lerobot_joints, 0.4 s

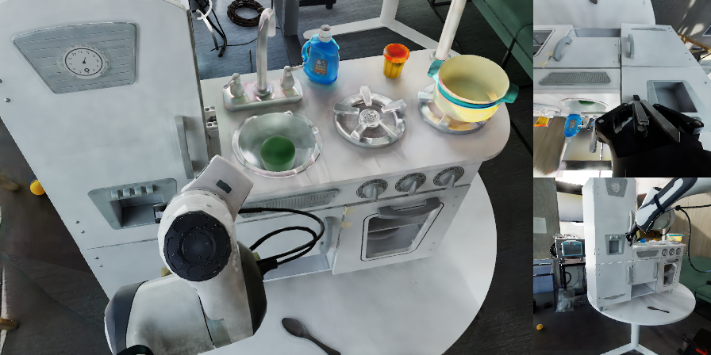R joints -36 -10 27 -131 0 165 7, 637 -103 476, 65 -16 -74, 27 96 2, 1. Camera 151 -1 1200, 54 -25 -81, -44 -90 -1
{"j1.pos": -36.3, "j2.pos": -10.4, "j3.pos": 27.1, "j4.pos": -131.3, "j5.pos": 0.0, "j6.pos": 164.7, "j7.pos": 7.0, "grip.pos": 1}

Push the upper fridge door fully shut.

{"j1.pos": -37.0, "j2.pos": -10.1, "j3.pos": 27.4, "j4.pos": -131.4, "j5.pos": -2.3, "j6.pos": 166.0, "j7.pos": 7.5, "grip.pos": 0}
